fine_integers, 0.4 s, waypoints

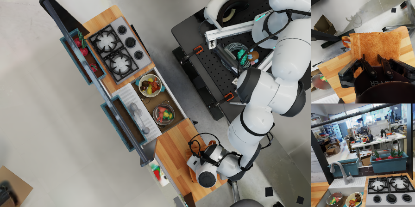R 551 380 22, -15 5 -99, 41 91 -1, 49. Camera 627 10 1473, -2 -1 -100, -84 55 1
55069,38004,2223,-6332,-29148,-287,4883

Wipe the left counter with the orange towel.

55453,43722,1023,-6394,-29173,-389,4860
